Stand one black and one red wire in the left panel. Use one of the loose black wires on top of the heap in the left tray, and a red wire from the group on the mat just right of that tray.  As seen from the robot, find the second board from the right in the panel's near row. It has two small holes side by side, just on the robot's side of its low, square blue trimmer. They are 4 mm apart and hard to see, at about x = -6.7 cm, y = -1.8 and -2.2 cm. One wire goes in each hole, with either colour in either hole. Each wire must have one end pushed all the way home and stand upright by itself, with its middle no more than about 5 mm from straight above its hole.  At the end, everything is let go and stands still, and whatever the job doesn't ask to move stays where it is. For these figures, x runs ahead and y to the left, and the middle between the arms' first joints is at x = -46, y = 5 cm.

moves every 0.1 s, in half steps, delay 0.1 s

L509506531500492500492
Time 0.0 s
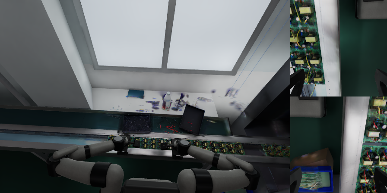C550 R556763345499600502504499600089e609676288 L469762352501600504493505400088e412679303

L520514562498486500492
L535520592498482500483
L543528591494480497488
L547528597496478498481
L545524599496478498488
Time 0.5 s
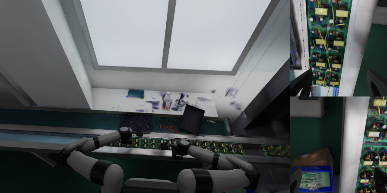C550 R556763345499600502504499600089e609676288 L474766374499600504509504400063e420687315

L547524599496478498482
L544524601496478500489
L545524593496480500484
L546520585498482498490
L538512564500486498490
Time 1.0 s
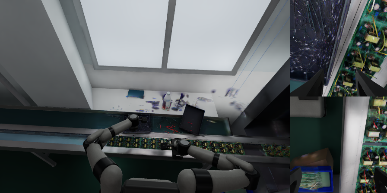C550 R556763345499600502504499600089e609676288 L482772398499600500530501405034e438696329

L530510545498492498500
L522508526
L514504519500496500500
L509502509
L508502503
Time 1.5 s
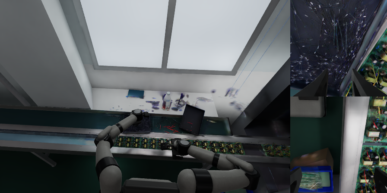C550 R556763345499600502504499600089e609676288 L486774405499600500534500406030e449698334

hold
hold
hold
L511526495500496500484
L517550488500492500484
L516558483498494498489
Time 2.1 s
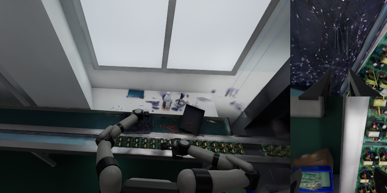C550 R556763345499600502504499600089e609676288 L488777405500600500537500407012e450701334

L502558480498494500500
L491538489
L486524495502496502500
L488514499
L486510501502496500500
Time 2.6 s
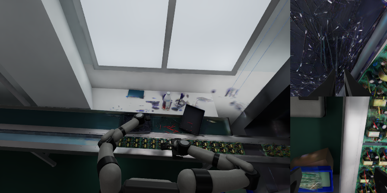C550 R556763345499600502504499600089e609676288 L488784402500600499539499408011e451706333

L490508501
L494508499
L498504500
hold
hold
hold
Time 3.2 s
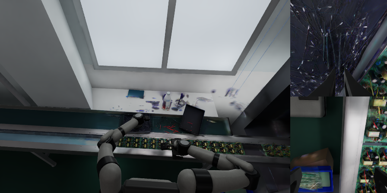C550 R556763345499600502504499600089e609676288 L487785403500600500540500408011e451706333

hold
hold
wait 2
L498502500
L498504498
L496504496
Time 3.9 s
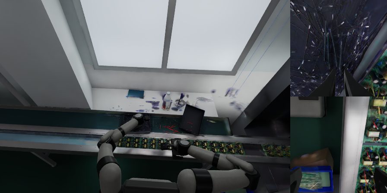C550 R556763345499600502504499600089e609676288 L486786402500600500540500408011e450707333

L496506496
L494506495
L496508496
L496506496
L498506496
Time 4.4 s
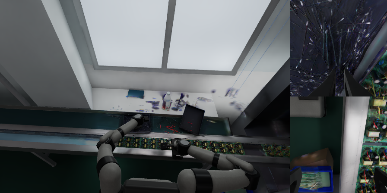C550 R556763345499600502504499600089e609676288 L485787402499600500540500408011e449707332

L496506498
L496506498
L496506498
L498506498
L498506498
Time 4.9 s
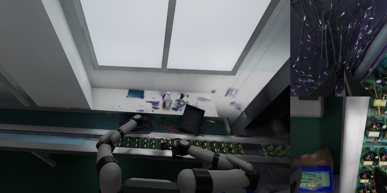C550 R556763345499600502504499600089e609676288 L484788401499600500541500409011e449708332

L498506498
L498506498
L500506498
L500500500
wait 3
L500500500500500500490
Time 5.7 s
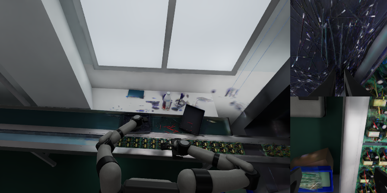C550 R556763345499600502504499600089e609676288 L483789401499600500541500409011e448708332

L500502500500500500490
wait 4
L502504498
L502506498
L500510496
L500500500
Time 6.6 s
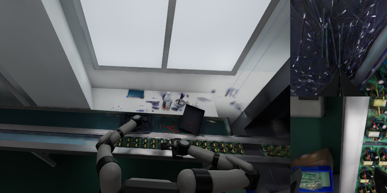C550 R556763345499600502504499600089e609676288 L483789402499600501541501409000e448708332

hold
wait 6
R494504501503482506493 L498468500502500500500
R485506505507464515493 L500434498502500498500
R490510503506458517489 L521418472508500483500
R496514504507458515493 L535420449515498471500
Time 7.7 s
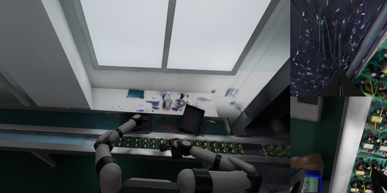C550 R552763345489599503482495598079e610674285 L487779399505600503540500408000e443709329

R494512503507458515489e497480488 L538456421515498469500
R491508505509458515493e496482496 L536500399511498471500
R489504511509458515489 L547516390509498469500
R487502515510458517493 L555512393511498467500
R487506511508458517489 L554512397511498467500
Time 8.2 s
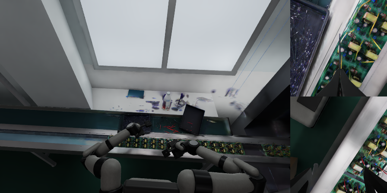C550 R549765346473596503448483583060e610673284 L500771378534592518541503409000e428722313

R484514500506458517493 L555516393509500467500
R482512504506456519489 L558518395511500467500e484566394
R482510504506456519493 L560514397513500465500e462514420
R482510504508456517489 L560518401511498467500
R478512502508456519493 L553522407511498469500
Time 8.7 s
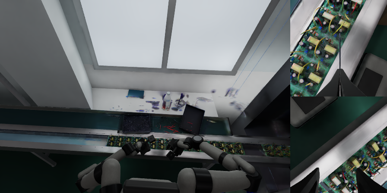C550 R545768347458591494421467552040e609680290 L518774351562572529541501409000e422736291

R478512504506456519489 L554532437513498471500e483492464
R480512504506458519493 L555548451510500475500
R476510502506456519489 L533548487510498485500
R478510500506456519493 L528532503505498488500
R478510502504460517491 L520520506503500494500e511504513
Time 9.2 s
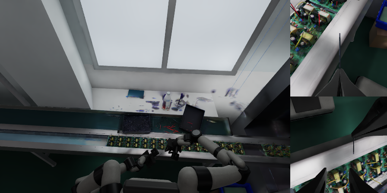C550 R541769348450585483414454520023e607688297 L527784344573559534543500410000e420735285

R478510502505464515495 L516512506e506496523
R484506500503478510500 L505502507
R490502497499494506500 L501494510
L502494504
L502494504
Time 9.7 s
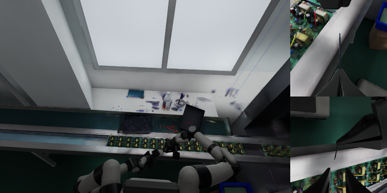C550 R538770349448582476415447505018e604695302 L529786343574559533541500409000e422736286

L502494504
L504494502
L504494502
hold
hold
hold
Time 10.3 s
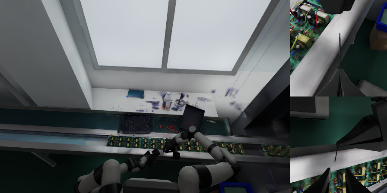C550 R538771348448582476415447505018e604697302 L529786344574558534542500409000e422736286

hold
R493518491499502508500
R486534483498504516500
R482542474497502512493
R480534478498498504493
R481518492500498500495
R484512498
